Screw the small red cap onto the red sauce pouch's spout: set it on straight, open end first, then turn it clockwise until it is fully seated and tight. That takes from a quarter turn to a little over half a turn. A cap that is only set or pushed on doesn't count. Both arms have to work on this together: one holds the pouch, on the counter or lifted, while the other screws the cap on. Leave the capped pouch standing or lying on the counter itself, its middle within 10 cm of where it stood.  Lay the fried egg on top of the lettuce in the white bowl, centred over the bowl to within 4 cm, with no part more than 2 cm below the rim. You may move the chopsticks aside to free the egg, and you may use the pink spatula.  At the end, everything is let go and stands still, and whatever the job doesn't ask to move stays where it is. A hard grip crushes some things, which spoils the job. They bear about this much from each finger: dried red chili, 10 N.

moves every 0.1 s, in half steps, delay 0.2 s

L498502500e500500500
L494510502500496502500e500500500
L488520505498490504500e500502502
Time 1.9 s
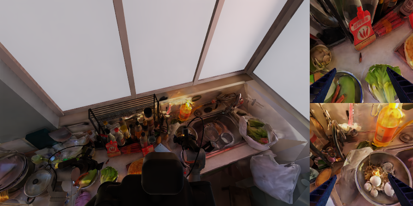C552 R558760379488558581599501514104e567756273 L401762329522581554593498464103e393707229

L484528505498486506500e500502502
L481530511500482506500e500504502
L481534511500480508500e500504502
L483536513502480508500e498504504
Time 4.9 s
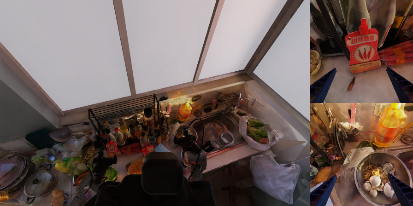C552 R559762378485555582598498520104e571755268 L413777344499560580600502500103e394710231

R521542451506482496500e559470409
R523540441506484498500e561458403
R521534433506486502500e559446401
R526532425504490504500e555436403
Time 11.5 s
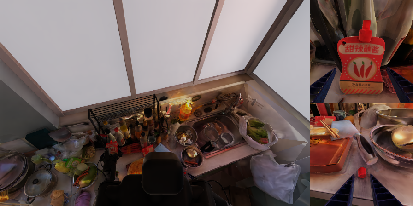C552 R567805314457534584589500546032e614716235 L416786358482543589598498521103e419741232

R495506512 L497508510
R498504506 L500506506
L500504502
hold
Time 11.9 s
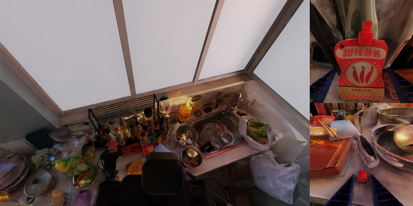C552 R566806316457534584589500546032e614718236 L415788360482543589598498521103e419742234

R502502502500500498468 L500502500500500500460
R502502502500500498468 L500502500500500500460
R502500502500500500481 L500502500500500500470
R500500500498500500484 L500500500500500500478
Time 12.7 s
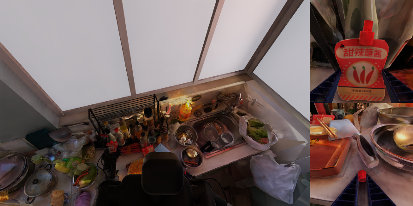C552 R566807316457534584589500545017e614718236 L415788361482543589598498521080e419743235

R500490498 L500494494
R502480496 L503486486
R502472496 L503478484
R502470494 L503476484
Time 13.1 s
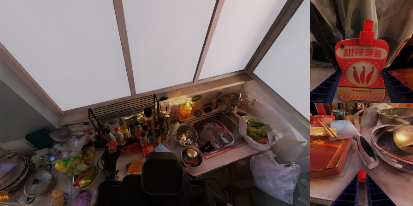C552 R566805316457535584589500546017e614717235 L415787360482543588598498521080e419742234

R502470494 L505478484
R502472494 L509484488502504502490
R502472494 L508490492504506502490
R502474496 L512494497504506504490
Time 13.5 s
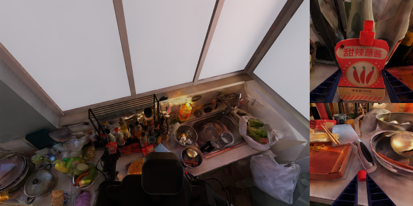C552 R566799315457535584589500546017e616712234 L416784356482543589598498521079e419740231

R500474498 L514496497504506504490
R496476504500496500490 L520496495504510504490
R494476506500492500490 L522498493504512504490
R493476512500492500490 L524494491504514506490
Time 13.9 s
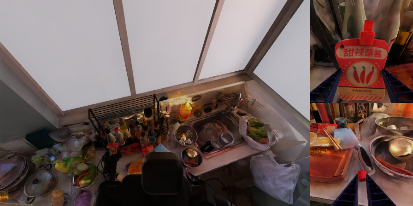C552 R567794314457535583589500546017e618707234 L419783356485540590599500516079e419739229

R491476514500492500490 L526492491504514506490
R493482512500494502490 L520492495504510504490
R487476519500490502490 L530482494508516506490
R480468531500486500490 L543472488509524511490
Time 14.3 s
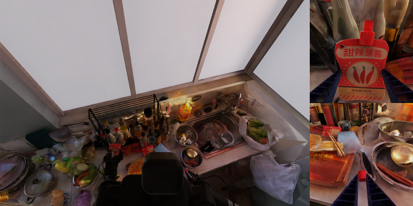C552 R565790316452535581586500551017e621703237 L424782354492538592600503507079e419737226

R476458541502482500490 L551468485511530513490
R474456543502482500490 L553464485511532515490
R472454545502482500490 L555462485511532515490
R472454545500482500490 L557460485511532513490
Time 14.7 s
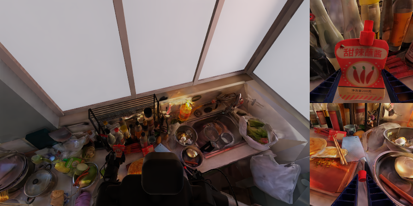C552 R562784322444535575580500559017e624698244 L432777352506531595599511490079e416733224

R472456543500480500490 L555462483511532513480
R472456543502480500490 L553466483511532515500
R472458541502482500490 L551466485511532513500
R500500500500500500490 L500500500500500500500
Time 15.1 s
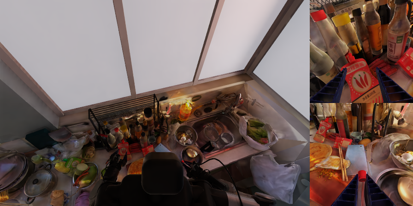C552 R557775331435535567572500569017e628692254 L444769349525524594593522470061e411727223

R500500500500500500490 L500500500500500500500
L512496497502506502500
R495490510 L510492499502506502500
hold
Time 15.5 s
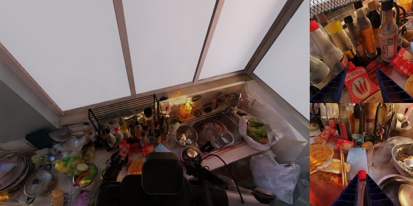C552 R555773333432535565570501572017e628690258 L447767348531523592590525464060e409726223

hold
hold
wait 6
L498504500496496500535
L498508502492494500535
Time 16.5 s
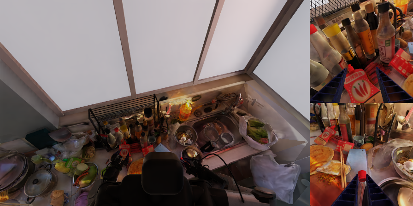C552 R555772334432535564569500573017e628690259 L448766348532522592589526462060e408725224

L500514502484488497523
L498520504480482497505
L500522506476482497500
L498524508474480497500
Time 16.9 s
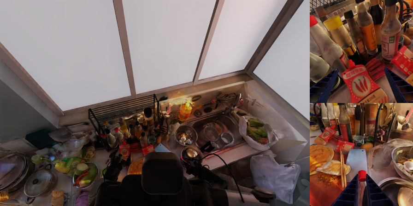C552 R555772334432535564569500573017e628690259 L446769348525530592592522467095e406725226

L497518514478482497500
L497514518482486497500
L495510516486490499500
L497510518486490499500
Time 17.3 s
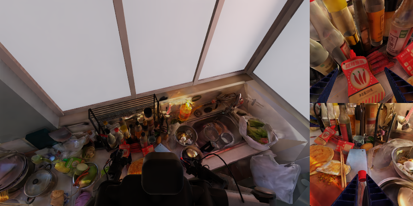C552 R555772334432535564569500573017e628690259 L445774350513546588596515478095e402728234

L495514522484486497500
L497512524486488497500
L499516516484486497500
L499520510480482499500
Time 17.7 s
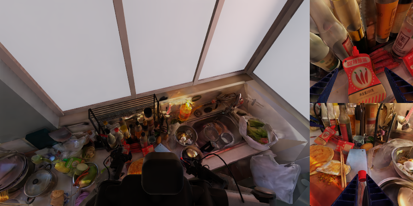C552 R555772334432535564569500573017e628690259 L443777354506556583598512485095e401733244

L504514508484486499500
L504512502488490497500
L502516494486488497500
L502516492484488497500
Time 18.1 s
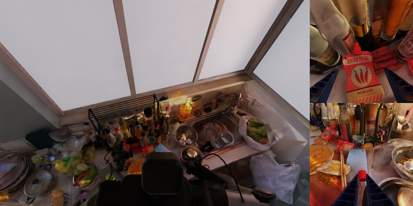C552 R555772334432535564569500573017e628690259 L442780356498565576599510495095e404740254

L504510494488492497500
L500510494492492500500
L500510494490492499500
L500510494490492497500
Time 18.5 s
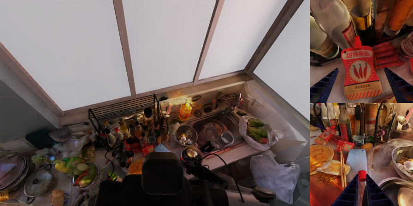C552 R555772334432535564569500573017e628690259 L442783354493572569600508501095e407743259

L500508496492492498500
L498510494492494500500
L500508496494494500500
L502506496496496500500
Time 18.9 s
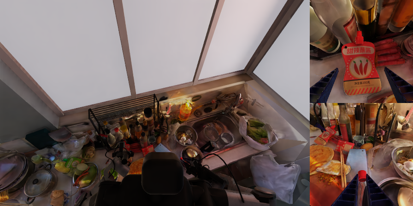C552 R555772334432535564569500573017e628690259 L442784353490576564599508506095e409745262

L502506498494496500500
L500508500492494498500
L500508502494494498500
L498508500494494500500
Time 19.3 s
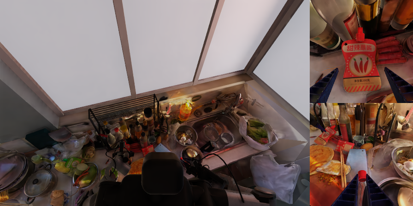C552 R555772334432535564569500573017e628690259 L442786352488579560599508509095e411746265

L500508498494494500500
L502506500494496498500
L500508500494496498500
L498506502494496500500
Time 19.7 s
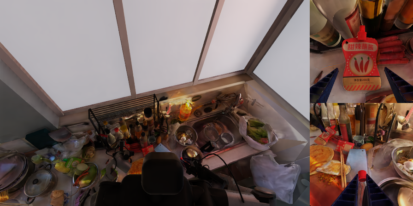C552 R555772334432535564569500573017e628690259 L442787352486582556599508513095e413747268

L500506500494494500500
L500506502494494500500
L500508502494494500500e497496520
L500504502e491494516
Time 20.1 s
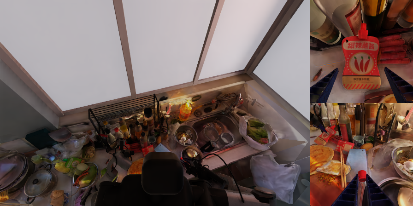C552 R555772334432535564569500573017e628690259 L441788352485584552598508516095e414748271

hold
hold
hold
hold
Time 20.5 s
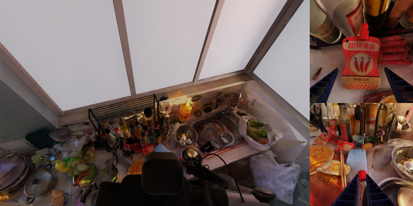C552 R555772334432535564569500573017e628690259 L441788353484585550598508518095e413747273

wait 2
L500504500
L500506502
L498512508
L497516510
L497518510
L497518512e490494501
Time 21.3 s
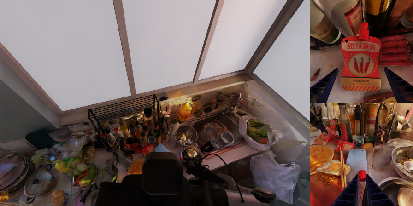C552 R555772334432535564569500573017e628690259 L441790353484585550598508518095e413747273

L497518512e490494501
L495516512
L497514510
L497514510
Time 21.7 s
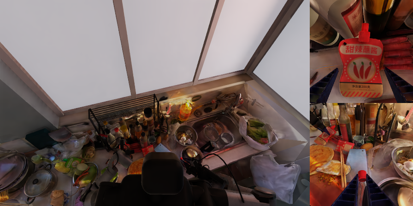C552 R555772334432535564569500573017e628690259 L440794355484585550598508518095e413747274

L499514510
L499514510
L500510508
L500506504
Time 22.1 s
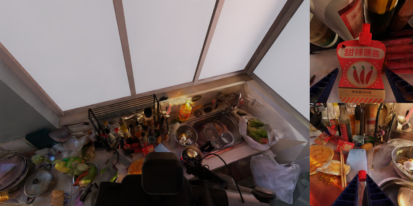C552 R555772334432535564569500573017e628690259 L440797357484585550598508518095e413747274

L502502502
hold
L502500502502500500464
L502500502502500500464
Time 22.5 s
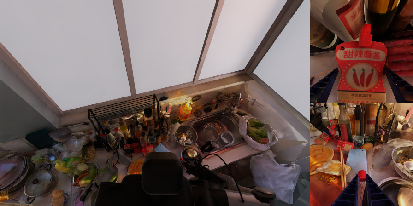C552 R555772334432535564569500573017e628690259 L439798358484585550598508518095e413747274

L502502500500500498475
L502502498500500498479
L500500500500500500480
L500500500500500500480
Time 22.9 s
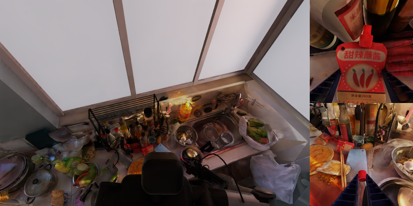C552 R555772334432535564569500573017e628690259 L440798358484585550598508518081e413747274

hold
L500494500502502500490
L500488500
L498472502506506500490
L498458504510508501490e476484499
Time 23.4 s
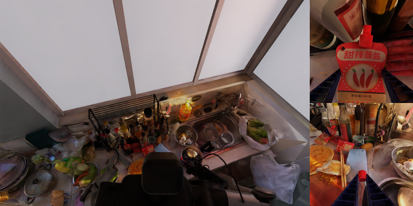C552 R555772334432535564569500573017e628690259 L440798358484585551598508518081e412747274

L498450504510508501490
L502450502510508501490
L502452504514510501490
L504456504518514503490
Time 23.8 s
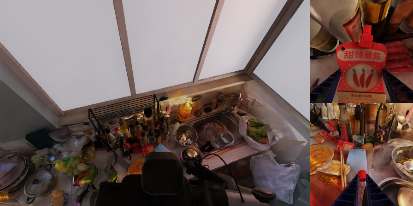C552 R555772334432535564569500573017e628690259 L440790358487582556599507513081e409744272

L505462510522518503490
L509468514526522501490
L507472514528524501490
L503472510526524503490
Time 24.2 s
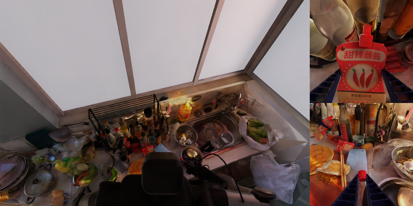C552 R555772334432535564569500573017e628690259 L441782360493574567600507503081e404741267

L504472500526524503490
L504472492528526501490
L507478480522522501490
L505482476518516503490
